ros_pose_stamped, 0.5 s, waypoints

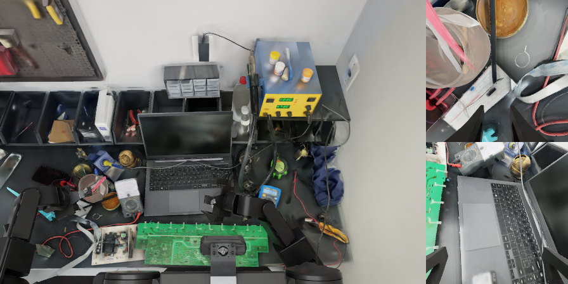R 328 40 154, 36 76 -54, 91 -17 37, 96. L 324 519 101, 17 -8 -98, -93 -34 -13, 26. Camera -22 20 1180, 49 -1 -87, -2 -100 0
right_pose: {position: {x: 0.3284, y: 0.0395, z: 0.1538}, orientation: {x: -0.618, y: -0.624, z: -0.451, w: 0.158}}
right_gripper: {position: 0.0960}
left_pose: {position: {x: 0.3237, y: 0.5186, z: 0.1005}, orientation: {x: -0.814, y: 0.573, z: -0.093, w: 0.016}}
left_gripper: {position: 0.0261}

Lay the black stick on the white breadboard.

right_pose: {position: {x: 0.3281, y: 0.0397, z: 0.1539}, orientation: {x: -0.618, y: -0.625, z: -0.451, w: 0.158}}
right_gripper: {position: 0.0966}
left_pose: {position: {x: 0.3388, y: 0.5131, z: 0.0269}, orientation: {x: -0.819, y: 0.566, z: -0.092, w: 0.012}}
left_gripper: {position: 0.0258}
